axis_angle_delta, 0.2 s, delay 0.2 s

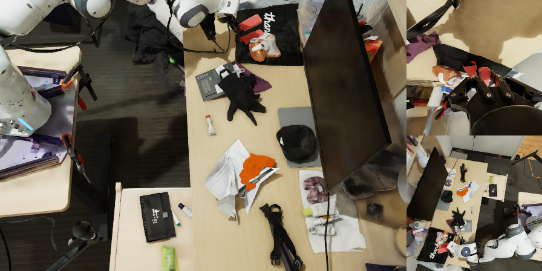R 794 363 63, 55 17 -82, -30 96 0, 37. Camera 524 -660 1140, 6 44 -90, 99 -10 1

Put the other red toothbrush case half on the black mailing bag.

position: 1.9 2.3 -2.6; rotation: 0.12 -0.63 0.77 4.2; gripper: 0.0
